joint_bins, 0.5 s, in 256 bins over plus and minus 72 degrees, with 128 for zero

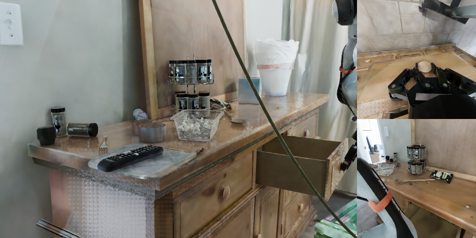R joints -46 48 -17 -111 60 136 -121, 308 -449 103, 32 28 -91, -24 95 21, 46. Camera -231 906 547, 74 -65 -19, -66 -75 0

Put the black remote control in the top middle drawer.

128 123 127 125 125 127 130 219
